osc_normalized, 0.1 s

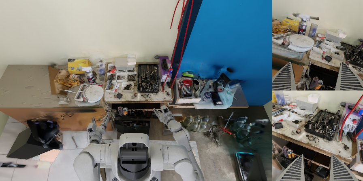R 421 -194 156, 75 21 -63, 36 -92 12, 66. L 332 264 186, 92 0 -39, 13 -94 30, 119. Camera -146 -9 1354, 52 0 -85, 0 -100 0

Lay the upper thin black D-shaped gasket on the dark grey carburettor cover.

[0.038, 0.016, -0.014, -0.019, 0.027, 0.035, 0.01, 0.000, 0.000, 0.000, 0.000, 0.000, 0.000, -0.99]
